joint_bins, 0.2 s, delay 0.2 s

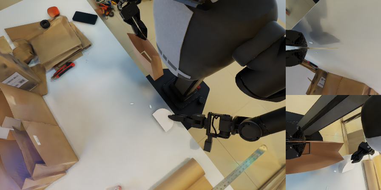R joints 92 -40 -46 -140 -13 -11 69, 30 -229 204, -13 74 -66, 98 -1 -20, 1. L joints 62 34 6 -115 116 33 -8, 136 149 65, 57 -68 -46, 58 -6 81, 3. Camera 340 194 875, -18 -26 -95, -82 58 0

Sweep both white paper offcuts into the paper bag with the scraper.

125 124 138 129 134 130 122 0 124 130 126 125 136 127 141 0
